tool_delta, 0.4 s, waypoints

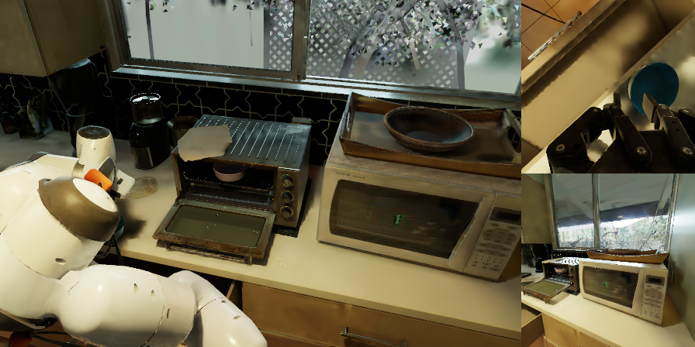R -464 738 840, -22 96 15, -53 -25 81, 37. Camera 862, 0 56 83, 100 0 0

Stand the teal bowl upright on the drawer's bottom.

R479517575500499499501
